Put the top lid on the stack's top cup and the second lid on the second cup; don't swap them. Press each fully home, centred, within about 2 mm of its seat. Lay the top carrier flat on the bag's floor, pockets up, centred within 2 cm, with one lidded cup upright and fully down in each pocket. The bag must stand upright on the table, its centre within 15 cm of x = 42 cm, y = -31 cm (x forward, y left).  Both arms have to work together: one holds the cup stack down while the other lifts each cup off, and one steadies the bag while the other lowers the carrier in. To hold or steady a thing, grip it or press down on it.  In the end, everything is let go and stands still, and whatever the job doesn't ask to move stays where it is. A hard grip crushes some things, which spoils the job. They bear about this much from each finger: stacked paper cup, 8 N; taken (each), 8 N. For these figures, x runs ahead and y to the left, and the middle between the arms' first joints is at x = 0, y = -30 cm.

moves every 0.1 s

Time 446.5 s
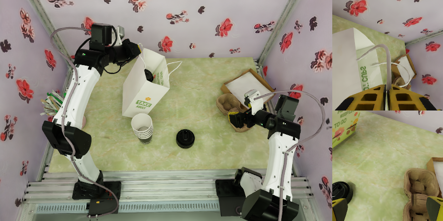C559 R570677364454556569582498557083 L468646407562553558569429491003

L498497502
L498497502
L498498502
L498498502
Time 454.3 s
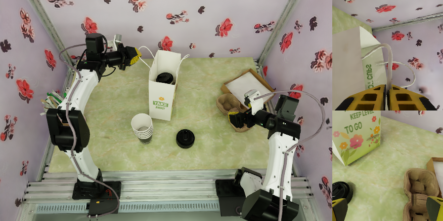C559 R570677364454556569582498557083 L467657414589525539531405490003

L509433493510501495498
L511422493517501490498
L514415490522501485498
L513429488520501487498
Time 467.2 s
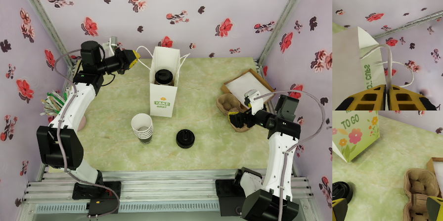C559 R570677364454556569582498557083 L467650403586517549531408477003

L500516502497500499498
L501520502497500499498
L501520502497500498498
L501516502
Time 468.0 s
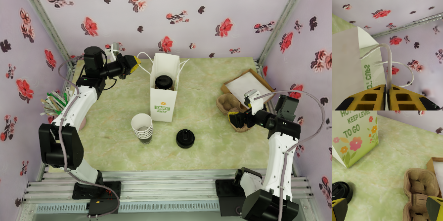C559 R570677364454556569582498557083 L467657404586519548531407481003

L501508502
L501507501
L501507501
L501508500
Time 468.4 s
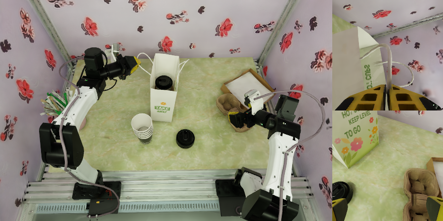C559 R570677364454556569582498557083 L467659404586518548531407481003

L501508500
L501507500
L501507500
L501506500
L501506500
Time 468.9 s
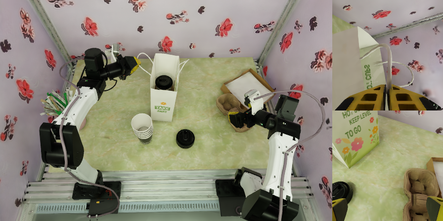C559 R570677364454556569582498557083 L467659404586518549530407480003

L501506500
L501506500
L501505500
L501505499
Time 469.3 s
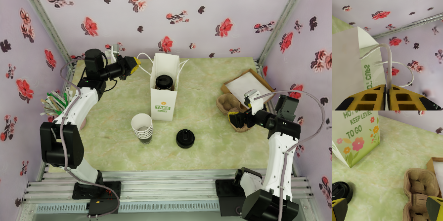C559 R570677364454556569582498557083 L467659404586517549530407480003

L501504498
L501504498
L501504498
L501504498
L501503498
L502503499
L501503499
L501503499
L501503499
L501503499
L501503499
L501503499
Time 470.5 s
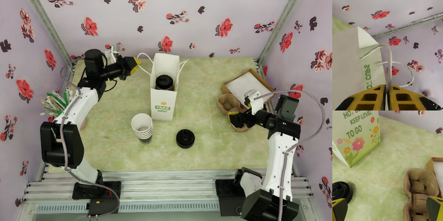C559 R570677364454556569582498557083 L466660404586516548529407479003

L501503499498500500540
L501503499498500500540
L500501500499499500526
L499495501
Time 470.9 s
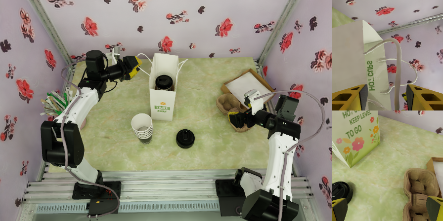C559 R570677364454556569582498557083 L467663404586519547529406484041

L499491501504499500500
L499491501504499500500
L499491501504499500500
L499491501504499500500
L499492501504499500500
L499492501504499500500
L499492501504499500500
L494491498503499500500
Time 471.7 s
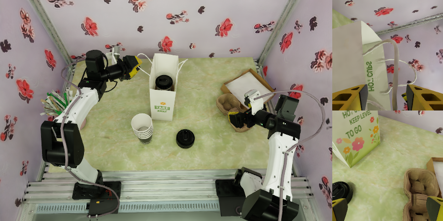C559 R570677364454556569582498557083 L467662404587518547529406483041

L489491494
L481489487
L473485481
L470484475
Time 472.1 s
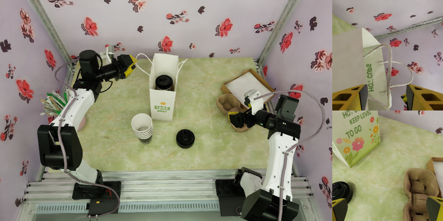C559 R570677364454556569582498557083 L460658403585516551529406482041

L474487474
L480493474498504501500
L485500477496505501500
L489502479496505501500
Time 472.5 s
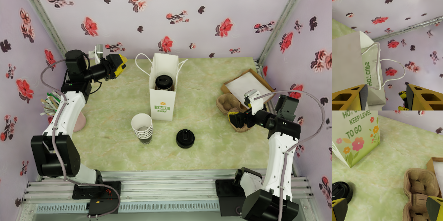C559 R570677364454556569582498557083 L453654398584515551529407480041

L491502481496504500500
L493501483497504500500
L494499483498504500500
L494500484497504500500
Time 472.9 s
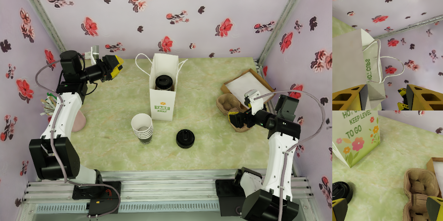C559 R570677364454556569582498557083 L450653396585516551529406480041

L494500485497503500500
L494499485497503500500
L496499486498503500500
L499499488499503500500
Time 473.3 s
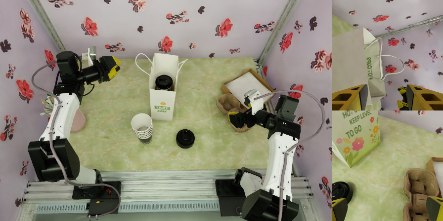C559 R570677364454556569582498557083 L448653395585516550529406481041

L501499489499503500500
L501500490499503500500
L501500490498503500500
L501500490498503500500
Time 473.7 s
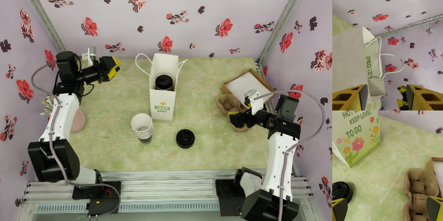C559 R570677364454556569582498557083 L448653394585516550529406481041

L501500492
L500500494
L500500497
hold
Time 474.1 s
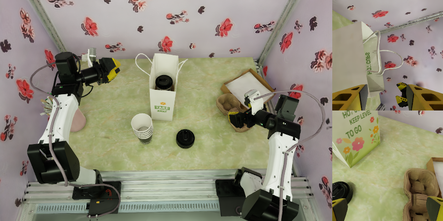C559 R570677364454556569582498557083 L448653392586517548529406482041

hold
hold
hold
hold
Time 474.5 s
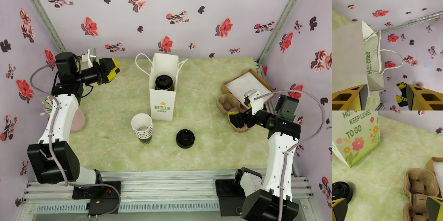C559 R570677364454556569582498557083 L448653392586517548529406482041

hold
hold
hold
hold
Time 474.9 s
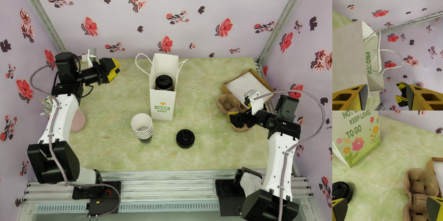C559 R570677364454556569582498557083 L448653392586517548529406482041

hold
hold
hold
hold
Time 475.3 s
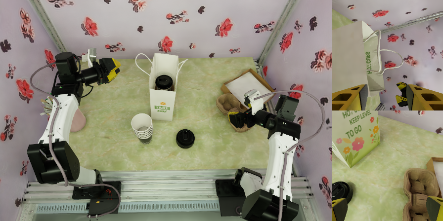C559 R570677364454556569582498557083 L448653392586517548529406482041

done
